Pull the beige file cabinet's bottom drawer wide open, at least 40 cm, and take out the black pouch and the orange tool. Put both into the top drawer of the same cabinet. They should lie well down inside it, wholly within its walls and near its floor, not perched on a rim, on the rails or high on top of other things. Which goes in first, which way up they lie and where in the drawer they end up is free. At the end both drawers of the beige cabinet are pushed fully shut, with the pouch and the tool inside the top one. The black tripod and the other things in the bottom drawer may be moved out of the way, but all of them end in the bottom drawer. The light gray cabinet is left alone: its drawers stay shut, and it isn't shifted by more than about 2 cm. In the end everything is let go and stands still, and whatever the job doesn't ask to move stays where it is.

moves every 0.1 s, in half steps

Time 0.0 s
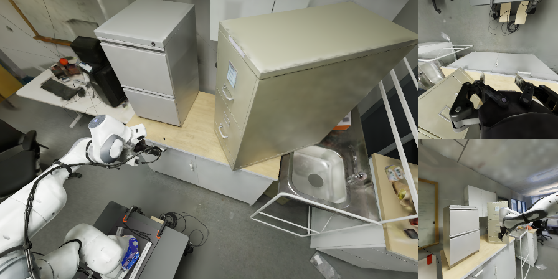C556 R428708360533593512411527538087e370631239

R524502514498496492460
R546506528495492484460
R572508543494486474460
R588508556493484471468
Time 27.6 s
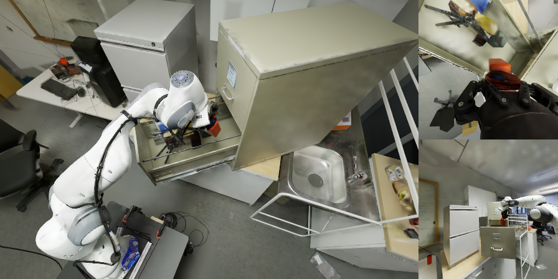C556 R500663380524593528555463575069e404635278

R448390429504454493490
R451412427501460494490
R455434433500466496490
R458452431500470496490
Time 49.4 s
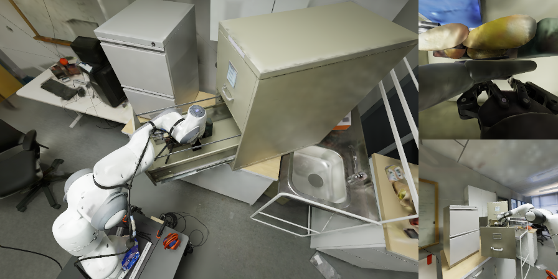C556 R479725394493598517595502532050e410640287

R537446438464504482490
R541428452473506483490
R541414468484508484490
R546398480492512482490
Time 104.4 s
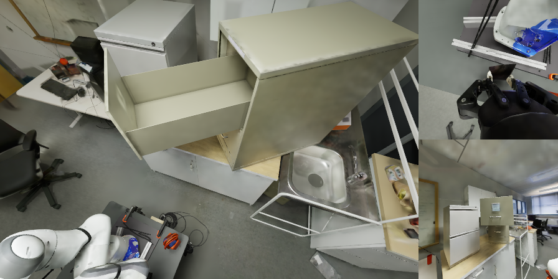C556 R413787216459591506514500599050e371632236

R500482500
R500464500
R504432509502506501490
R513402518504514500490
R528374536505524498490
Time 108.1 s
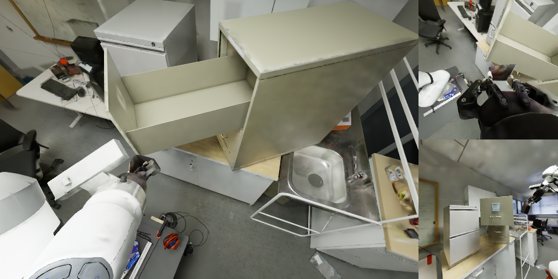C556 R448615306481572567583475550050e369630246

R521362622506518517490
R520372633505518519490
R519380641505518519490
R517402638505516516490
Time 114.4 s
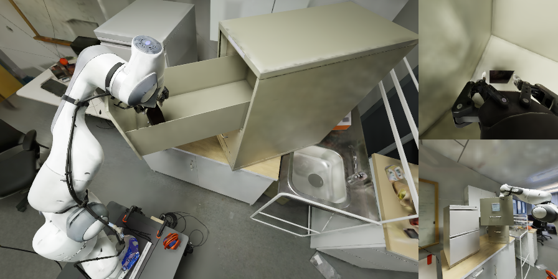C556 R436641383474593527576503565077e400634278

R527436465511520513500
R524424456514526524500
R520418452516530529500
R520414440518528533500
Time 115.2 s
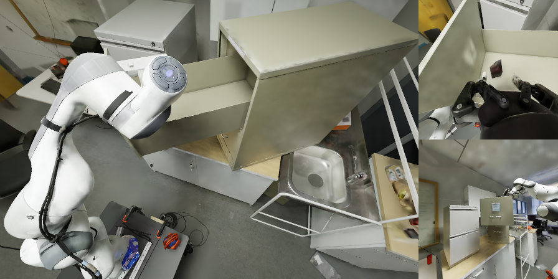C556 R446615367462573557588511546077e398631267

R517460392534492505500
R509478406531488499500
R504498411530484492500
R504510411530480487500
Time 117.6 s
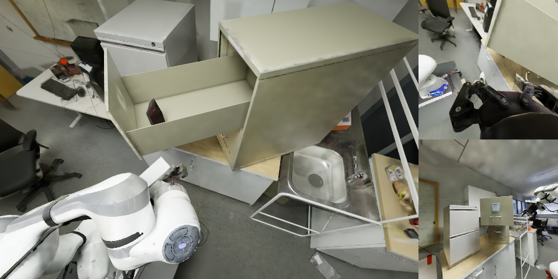C556 R457653313469570564573475563087e368630245

R505578459485494487500
R506588453483494486500
R503572463486494488500e479506488
R503572463486494488500e476506489
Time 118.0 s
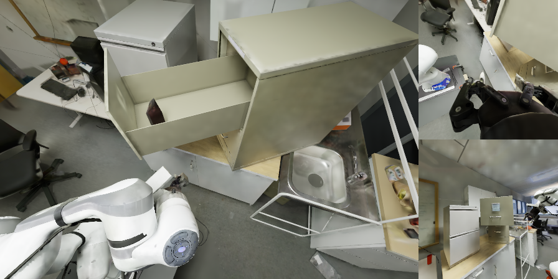C556 R458664308471575560572476565087e365631244

R503576458487494486500
R504586452485494485500
R502568460488494489500
R501570457486494488500
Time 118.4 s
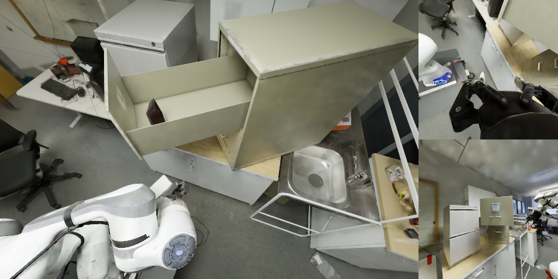C556 R458675303473578556571477566087e362632243

R503574454486494488500
R506584448485494487500
R504566456485494489500
R504568456485494489500
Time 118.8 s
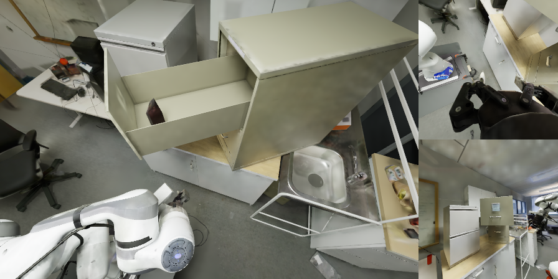C556 R459686298476582552571479567087e360633243

R504572452484494488500
R507582447482494488500
R504566456485494489500
R503566454484494491500
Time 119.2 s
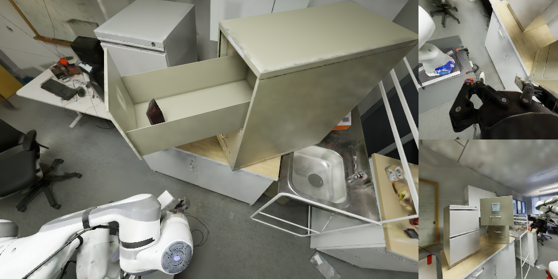C556 R460697293478585547571481568087e358633243

R504570452483494490500
R505578446481492489500
R505562455483492490500
R503564454483492490500
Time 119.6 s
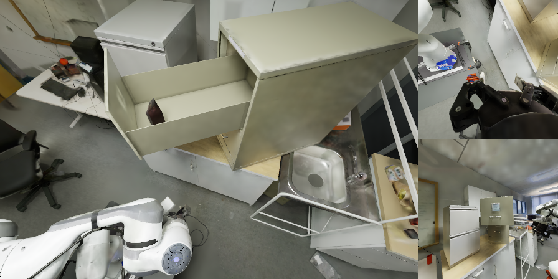C556 R460707287480589542571484569087e357633243

R505566450481492489500
R504576443481492489500
R503560454483492490500
R504562452482492492500
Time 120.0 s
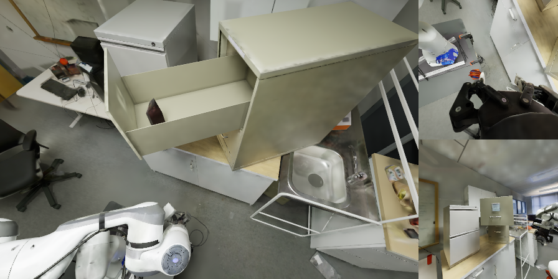C556 R460718281482592536571486569087e356634243

R506566448480492491500
R507574442480490491500
R504558452483490493500
R505560450482490495500
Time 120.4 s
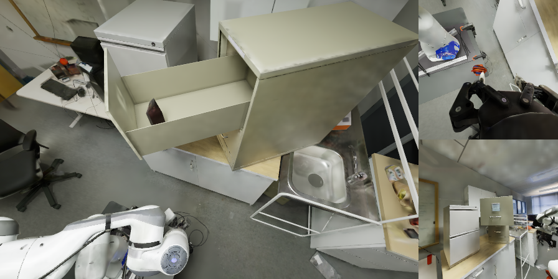C556 R460728276484594530571489570087e356634244

R510564446481490494500
R511576440479490493500
R510562449481490494500
R509562450481488496500
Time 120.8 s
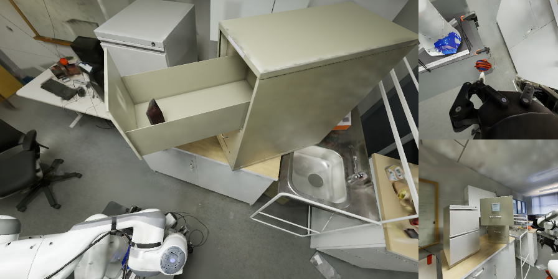C556 R460739270487596524570492571087e357633245

R511556451481488496500
R511554451481488496500
R512548454483488497500
R512540458485488498500
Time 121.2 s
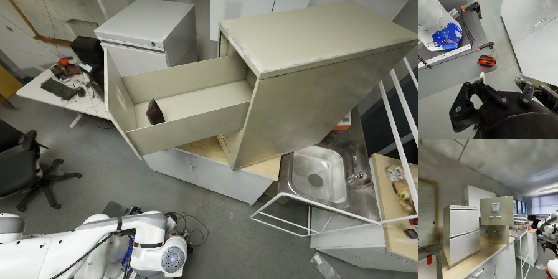C556 R460747265488597519570495571087e359632246

R512528466488488498500
R513522468488488498500
R514518471489488499500
R514516471489488499500
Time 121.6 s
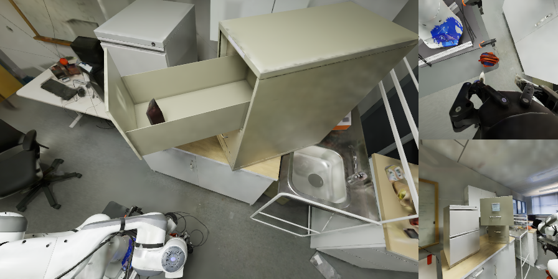C556 R460750263488598516570497572087e360632247

R513516473489488499500
R512516470489488499500
R511518472489488499500
R512514475489488499500
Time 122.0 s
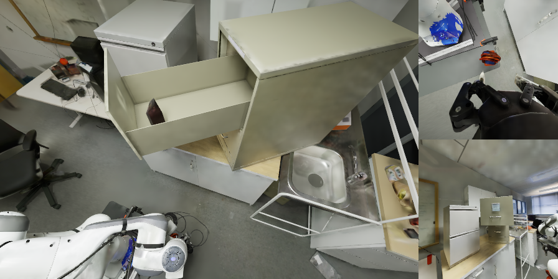C556 R460753261488598514570498572087e361632247

R513508477491488500500
R512504479491488500500
R513500480492490498500
R513500480494490499500
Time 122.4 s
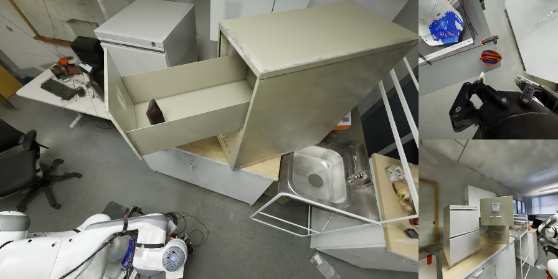C556 R460754261489598513569498572087e362631248

R512498482494490499500
R511498485494490499500
R510498490496494500500
R509496496
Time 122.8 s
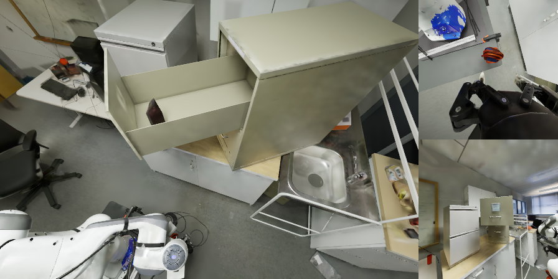C556 R461754259489599510566500575087e363631248

R506496497
R504498497
hold
hold
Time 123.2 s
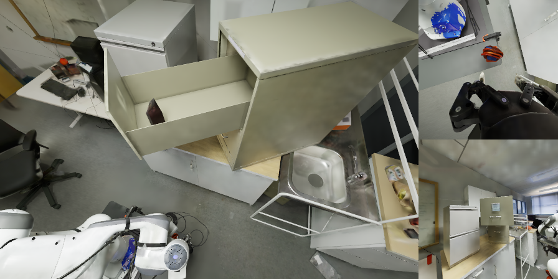C556 R462754259489599510566500575087e364631249

hold
R496498503
R496498503
R496498503
R496498503
R496498503
R496498503
R480516512500498500500
R463534521500496500500
R447554530500494500500
R440566537501492498500
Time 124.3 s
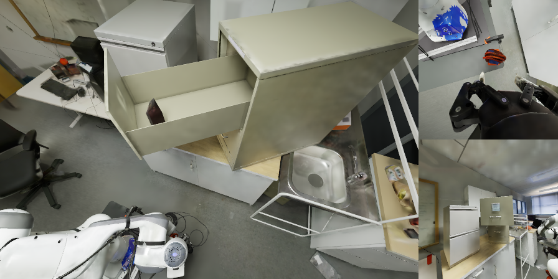C556 R457758260486599509565502576087e364631249

R456552533502494497500
R465558531503496495500
R473564528502498492500
R478578527504500493500
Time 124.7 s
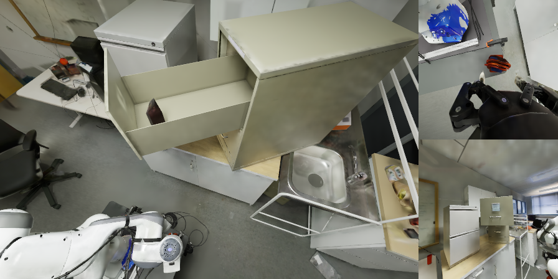C556 R452767262486599508563502578087e365631249

R483582527
R487574523
R493564521
R496556519
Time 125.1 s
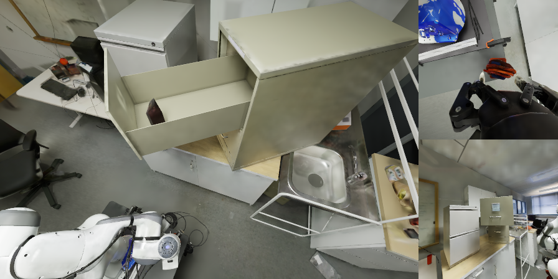C556 R449776264487599508562502578087e371630250

R499548518
R498542515
R499536513
R500530512
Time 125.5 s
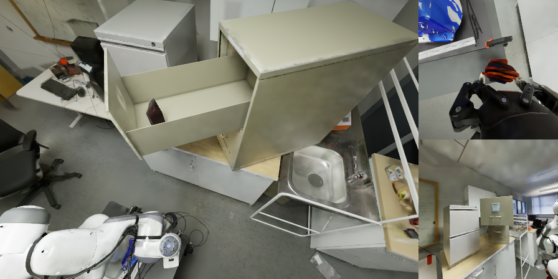C556 R449781265487599508562502578087e377629251

R500528512
R499526511
R498528512
R499524511
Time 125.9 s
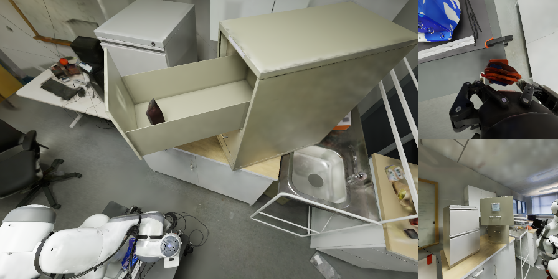C556 R449784265487599508562502578087e381629251

R497520510
R500514509
R500510509502502497460
R501508507502502497460
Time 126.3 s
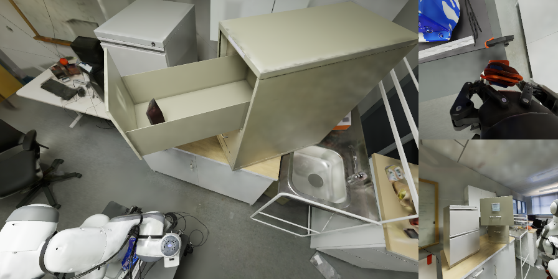C556 R448785266486599508562502578079e383629252

R501508507502502497460
R501506507504502497460
R501506507504500497460
R501506507501500498460
